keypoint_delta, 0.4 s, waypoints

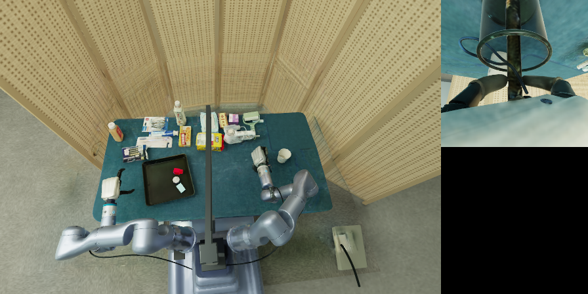R 285 1214 578, 59 72 38, -54 0 84, 18, tips 3 98 116, -6 119 142, -16 79 90, -33 76 77, -52 81 74. L -464 1120 393, 46 61 64, -40 -51 76, 103, tips 3 53 158, 8 145 159, 23 70 97, 37 78 83, 50 83 70. Camera 1333, 1 88 47, 100 -2 0

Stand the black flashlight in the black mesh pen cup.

R500502499490501516510501486t500500500
